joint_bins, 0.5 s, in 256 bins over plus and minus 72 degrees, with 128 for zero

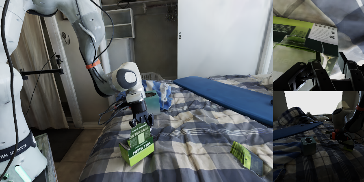R joints 28 29 -33 -138 -25 157 107, 457 -115 147, -7 -41 -91, 99 8 -11, 35. Camera 125 -553 576, 53 77 -35, 81 -59 -8

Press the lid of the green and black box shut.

132 119 127 127 126 119 129 104
